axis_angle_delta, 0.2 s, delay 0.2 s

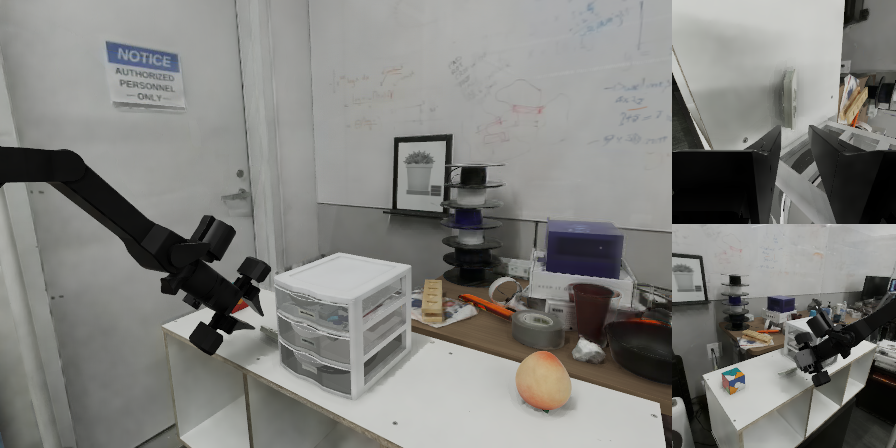R 555 88 70, 68 1 -73, 73 -7 68, 25. Camera 149 -480 390, 75 64 -19, 64 -77 -4

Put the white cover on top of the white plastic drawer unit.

position: 0.6 1.8 -2.2; rotation: -0.83 0.49 0.25 4.6; gripper: 2.5
